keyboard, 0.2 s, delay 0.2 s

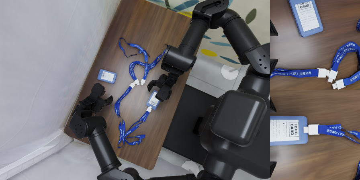R 122 1039 85, -20 93 -31, -85 -1 53, 82. L -163 1004 74, 23 92 32, 82 0 -58, 40. Camera 1110, 0 99 10, 100 0 0

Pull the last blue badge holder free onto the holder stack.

R> d3 f1 s2 q1
